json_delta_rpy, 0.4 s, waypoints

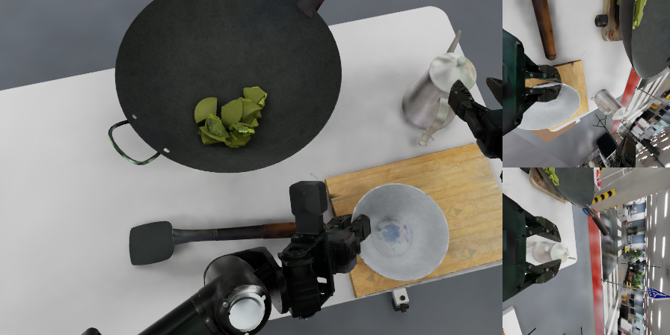R 559 -493 230, 86 -12 -50, -15 -99 0, 47. L 404 -278 82, 41 -59 -69, -33 -80 49, 7. Camera 221 -42 998, 33 -7 -94, -21 -98 0

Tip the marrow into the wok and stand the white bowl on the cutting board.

{"right": {"position": {"x": -0.1, "y": -0.2, "z": 0.1}, "grip": 0.51}, "left": {"position": {"x": -4.4, "y": -5.3, "z": -16.5}, "rotation": {"roll": -0.5, "pitch": 0.6, "yaw": -0.3}, "grip": 0.00}}
